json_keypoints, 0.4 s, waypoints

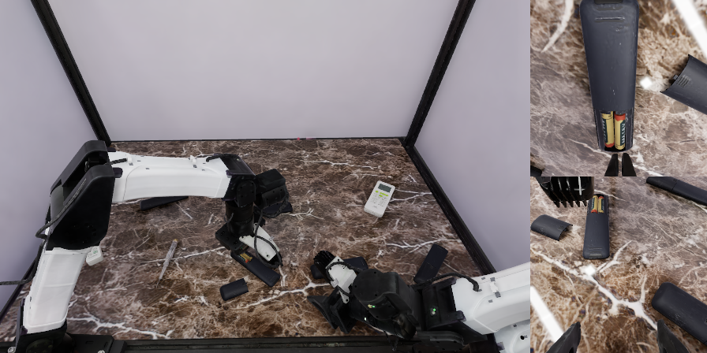R 129 -125 55, 54 62 -58, 76 -65 0, 57. L 229 56 52, 4 4 -100, -80 60 -1, 4. Camera -174 -20 663, 73 3 -68, 4 -100 -1
{"right": {"points": [64.7, -198.6, 124.4, 99.9, -99.6, 54.9, 158.0, -150.0, 55.1]}, "left": {"points": [224.1, 51.4, 172.0, 219.2, 63.5, 52.1, 238.6, 48.8, 52.3]}}

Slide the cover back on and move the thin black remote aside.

{"right": {"points": [64.7, -198.7, 124.2, 99.5, -99.3, 54.7, 158.5, -150.5, 55.0]}, "left": {"points": [223.6, 52.6, 170.4, 218.6, 65.0, 50.5, 237.8, 50.4, 50.6]}}
